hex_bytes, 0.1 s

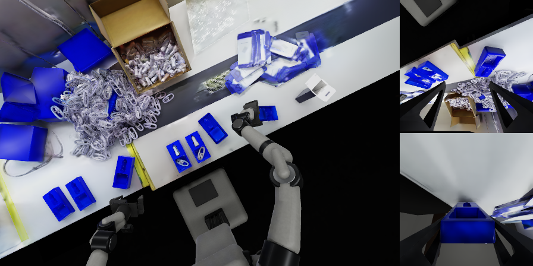R 302 990 202, 59 80 12, -18 -1 98, 80. L -307 904 -199, -1 93 38, -100 0 -2, 89. Camera 1079, 0 99 11, 100 0 0

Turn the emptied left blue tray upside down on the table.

87080983E7FB8E6805247800800800800800800000
